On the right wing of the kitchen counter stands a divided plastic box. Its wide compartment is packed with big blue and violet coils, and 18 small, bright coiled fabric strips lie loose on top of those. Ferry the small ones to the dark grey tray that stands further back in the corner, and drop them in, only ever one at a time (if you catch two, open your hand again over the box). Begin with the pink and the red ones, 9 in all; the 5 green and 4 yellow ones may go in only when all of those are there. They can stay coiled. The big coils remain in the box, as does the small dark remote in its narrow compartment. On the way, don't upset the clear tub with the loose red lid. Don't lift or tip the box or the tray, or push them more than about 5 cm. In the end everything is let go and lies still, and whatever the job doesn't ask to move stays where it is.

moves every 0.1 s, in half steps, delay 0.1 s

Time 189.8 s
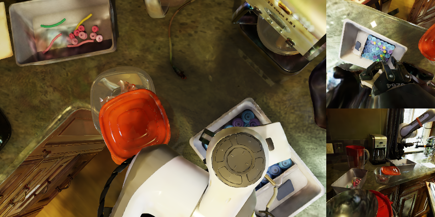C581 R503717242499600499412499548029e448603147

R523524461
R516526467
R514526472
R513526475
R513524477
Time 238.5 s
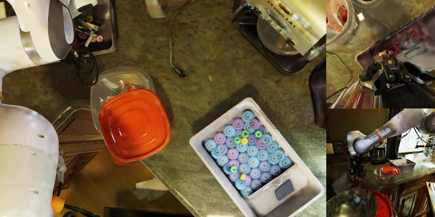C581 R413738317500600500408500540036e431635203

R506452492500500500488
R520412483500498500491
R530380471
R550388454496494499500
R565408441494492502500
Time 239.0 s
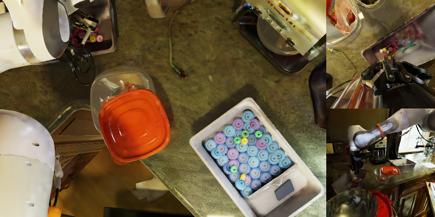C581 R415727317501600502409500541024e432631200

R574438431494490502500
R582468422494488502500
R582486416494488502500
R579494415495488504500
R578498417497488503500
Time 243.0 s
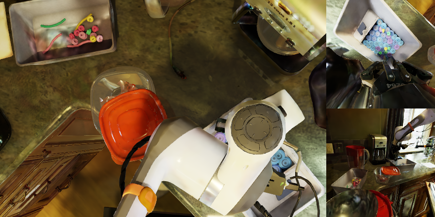C581 R511724252502600498402502522024e452607161

R498508501503494503500
R499508503503494503500
R499508503503494503500
R501506502
R500506500
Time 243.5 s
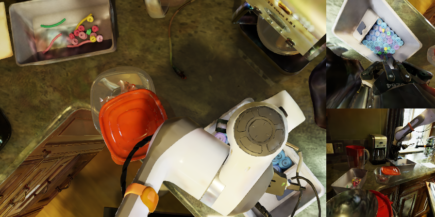C581 R511725252501600499402501521024e452607161

hold
R496500501
R496500501
hold
hold
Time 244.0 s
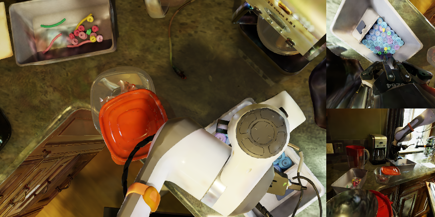C581 R511726252500600500402500519024e452607162

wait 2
R500528500
R499558503
R499574503
R501584504
R502582506
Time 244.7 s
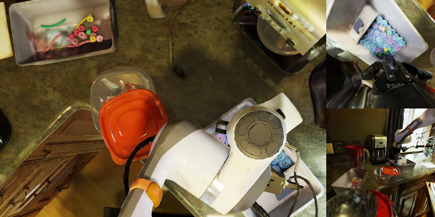C581 R511732252500600500402500520024e453608164

R501564504
R501548502
R501526502
R501510502
hold
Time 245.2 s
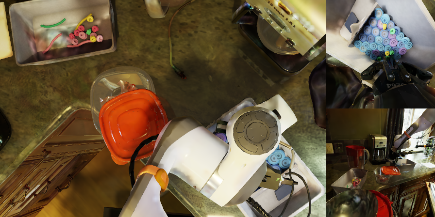C581 R511743252500600499402500520024e455611171

hold
hold
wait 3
R501506502
R501512502
R503512501
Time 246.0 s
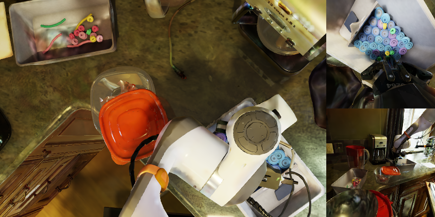C581 R511743252500600500402500520024e455611171

R502512499
R502510499500500500476
R502508499500500500476
R500508500500500500479
R499508498500500500486
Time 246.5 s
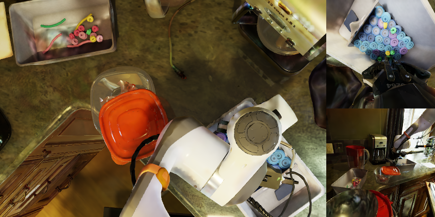C581 R511744252500600500402500520014e455611171

R499508498500500500486
R499508498500500500486
R499508498
R499508498
R499508498
R499508498
R499474498
R499440498
R496406499
R491376499
R479358494
R472354491
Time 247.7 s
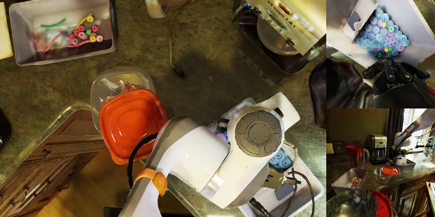C581 R511735254500600502402499519014e454609167

R475390487493504498490
R482428485493504498490
R491462484493504498490
R497480484491504499490
R499484484491506499490
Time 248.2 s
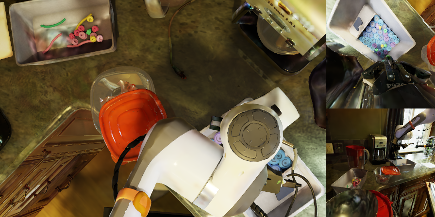C581 R508721255499600504402498518014e451606159

R499484484491506499490
R499482490493504498490
R500482494
R501486496
R501492497
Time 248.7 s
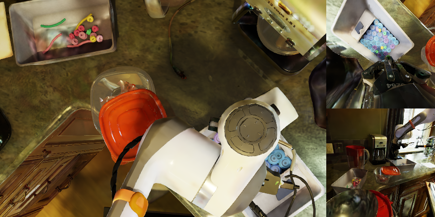C581 R507720253500600500402500520014e451606158

hold
hold
hold
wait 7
R478494516
R453486530
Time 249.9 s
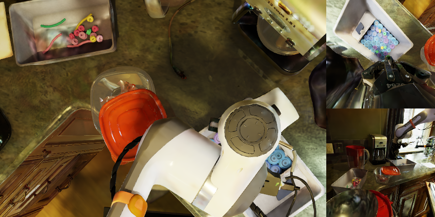C581 R507719253500600500402500520014e450606158

R439480539
R426478550
R423480553
R423484553
R423490553
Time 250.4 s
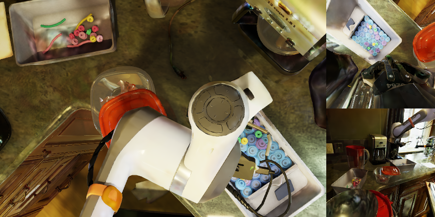C581 R495717260500600500402500519014e449606159

R423494555
R424498557
R425500559
R425502561
R426502563
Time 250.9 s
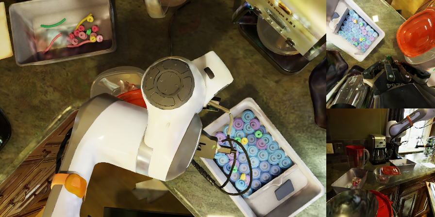C581 R481716268500600500402500519014e446606161

R424502563
R425502565
R423502566
R423502566
R423502566
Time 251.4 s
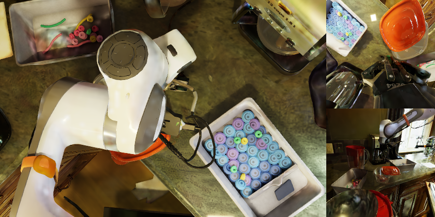C581 R464716279500600500402500519014e444608167

R423502566
R423504566
R423504566
R423504566
R423504568
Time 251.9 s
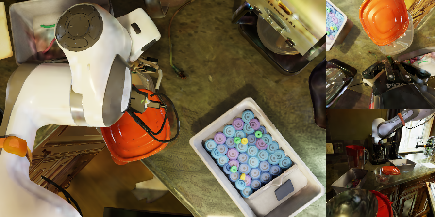C581 R448716289500600500402500519014e441611175

R422504568
R422504568
R422504568
R420504571
R420504571
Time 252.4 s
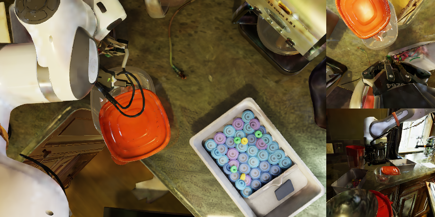C581 R433716299500600500402500519014e438616183

R420508571
R420514571
R420518571
R427538566
R432554563
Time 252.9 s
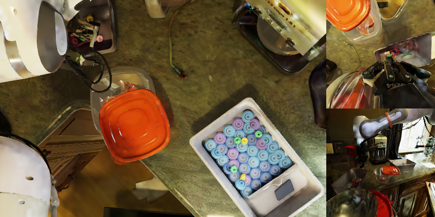C581 R418717309500600500402500519014e434623192

R441564558
R460550545
R474550536
R484546528
R489544525
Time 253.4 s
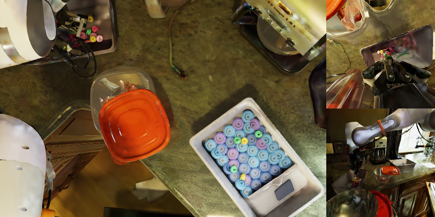C581 R409727315501600499402501519014e430631200

R489542523
R489536525
R489532525505502503490
R489526523507502502490
R489522523507500502490
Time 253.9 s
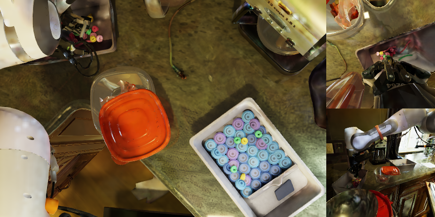C581 R409733315501600497402502520014e430635203

R488522521505500503521
R490522520505500503521
R492522520505502503521
R492518520505502503513
R494512519505502503500
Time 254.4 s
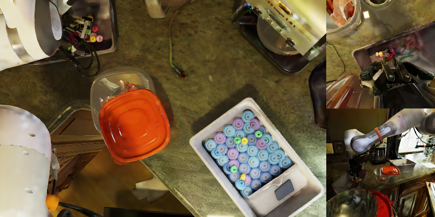C581 R408736316502600497402502520033e429636203

R494508519505500503500
R494506519505500503500
R492506520505500503500
R492506520506500504500
R493506517
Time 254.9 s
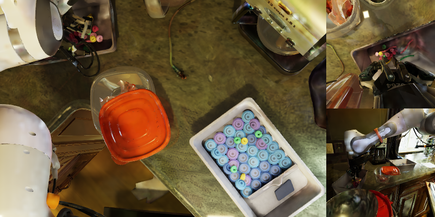C581 R408737316501600498402502520036e429636204

R496506512
R498504507
hold
hold
hold
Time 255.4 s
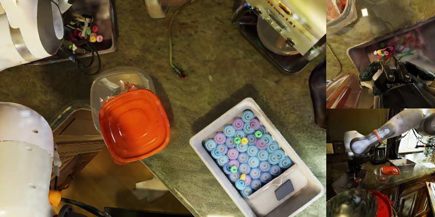C581 R407738318500600500402500520036e429637205

hold
hold
R499498496
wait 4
R503468495500500500494
R506438492500500500494
R523400480500486500500
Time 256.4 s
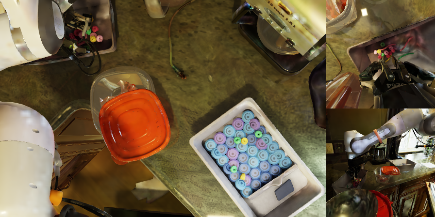C581 R407737319500600501402500520031e430637204

R540374461497472499500
R559388442496464499500
R573416427495462497500
R578446417493464498500
R579474408493464498500
